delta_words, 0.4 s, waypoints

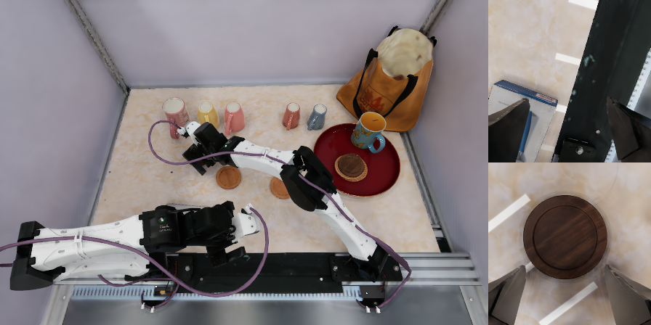R -177 832 485, -57 69 44, 61 0 79, 87. L -67 732 167, 58 80 16, 26 1 -96, 86. Camera 855, -3 87 49, 100 4 0

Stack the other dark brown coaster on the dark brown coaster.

R left 6 down 9 away 3 tipaway 0 open 1 L open 1
